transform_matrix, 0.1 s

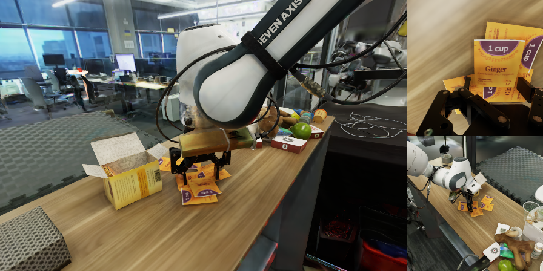R 677 57 8, 11 -8 -99, 59 81 0, 74. Camera 383 391 313, 59 -71 -38, -78 -63 -3
matrix: -0.799 0.590 0.115 0.677 0.584 0.807 -0.082 0.057 -0.141 0.001 -0.990 0.008; gripper: 0.074

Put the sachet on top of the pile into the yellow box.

matrix: -0.802 0.587 0.113 0.675 0.582 0.810 -0.078 0.057 -0.137 0.003 -0.991 0.008
